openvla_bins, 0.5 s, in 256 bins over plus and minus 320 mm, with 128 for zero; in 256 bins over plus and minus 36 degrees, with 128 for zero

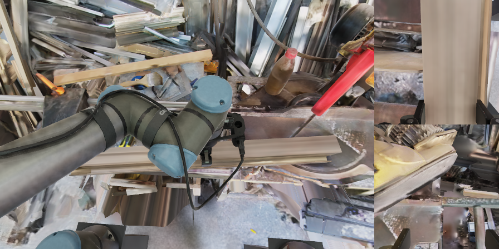R 711 -84 395, 6 -1 100, 100 2 -6, 87. L 52 84 652, 4 47 88, 4 88 -47, 58. Camera 752, -4 -47 -88

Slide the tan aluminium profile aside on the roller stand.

128 128 128 128 128 128 255 128 138 123 128 126 125 50
